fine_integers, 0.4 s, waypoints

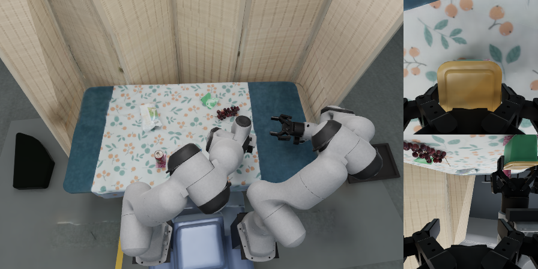R 468 -365 185, 25 96 -7, -97 25 0, 85. L 376 -176 54, 0 0 -100, -97 26 0, 85. Camera -174 29 1264, 49 -2 -87, -3 -100 1
46829,-36535,18494,-10579,13793,9934,8483,37605,-17595,5356,19095,-24890,-31,8495

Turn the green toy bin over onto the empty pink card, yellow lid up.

46813,-36547,18484,-10580,13792,9931,8500,37670,-17574,12148,19101,-24897,4,8500
